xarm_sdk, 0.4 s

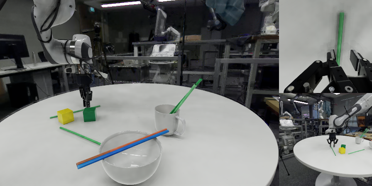R 655 150 27, -4 1 -100, -47 -89 1, 33. Camera 76 -451 317, 86 43 -28, 44 -90 -2
arm.set_servo_cartesian([654.7, 150.3, 26.8, 179.5, 2.4, -27.7])
arm.set_gripper_position(322)

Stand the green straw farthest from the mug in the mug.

arm.set_servo_cartesian([658.9, 152.9, 10.6, 180.0, 1.9, -28.0])
arm.set_gripper_position(327)
